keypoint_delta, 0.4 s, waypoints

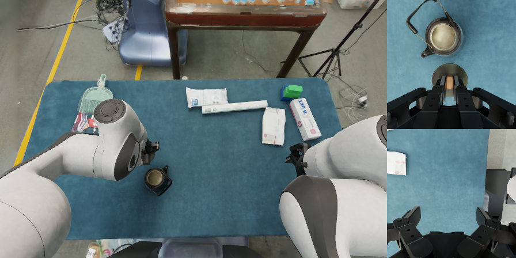R 261 563 87, 1 100 1, -3 1 -100, 85. L -172 732 203, 2 100 -2, -100 2 -9, 11. Camera 876, 0 93 38, 100 0 0

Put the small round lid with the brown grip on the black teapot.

L522513439505499506484500504
